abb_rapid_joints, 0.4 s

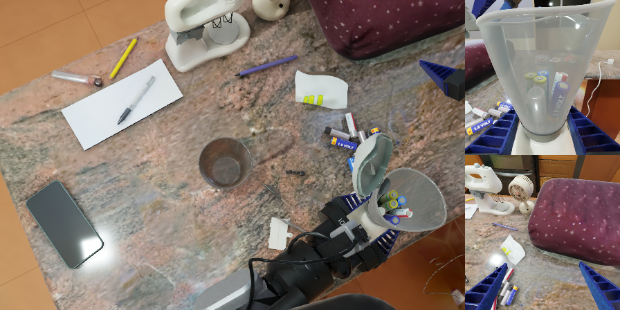R joints 6 -71 -33 -109 -93 63 -106, 434 -412 218, 74 31 -60, 38 -92 -2, 103. L joints -21 10 -67 -105 -14 15 63, 227 -276 101, 34 -94 -4, -94 -34 0, 61. Camera 180 7 886, 25 -7 -97, -26 -96 0
T_ROB_R: MoveAbsJ [5.6,-71.5,-33.5,-108.6,-92.7,63.2,-106.5], vmax, fine, tool0;
T_ROB_R: g_MoveTo 103.4;
T_ROB_L: MoveAbsJ [-20.7,10.3,-66.8,-104.5,-14.4,14.7,63.0], vmax, fine, tool0;
T_ROB_L: g_MoveTo 60.7;

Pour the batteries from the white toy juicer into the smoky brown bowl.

T_ROB_L: MoveAbsJ [-23.4,11.1,-67.0,-110.0,-12.2,20.6,62.7], vmax, fine, tool0;
T_ROB_L: g_MoveTo 19.7;
